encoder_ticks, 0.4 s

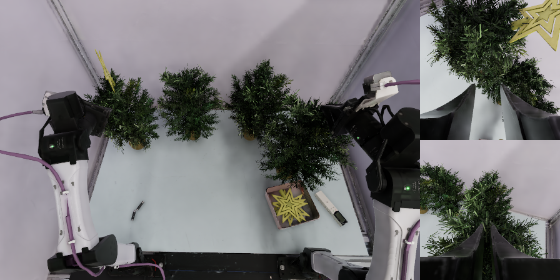R joints -2 72 111 -42 -21 -2, 320 -256 523, 94 33 -6, 33 -94 0, 9. L joints 12 84 113 -60 -3 -54, 371 368 418, 83 23 -50, 55 -47 69, 37. Camera -82 33 980, 55 2 -84, 2 -100 -1
2029,2868,3307,1566,1811,2030,9,2183,3007,3338,1370,2009,1430,37

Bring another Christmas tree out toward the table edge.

2285,2856,3304,1558,2066,2038,0,2164,2974,3308,1343,1988,1529,37
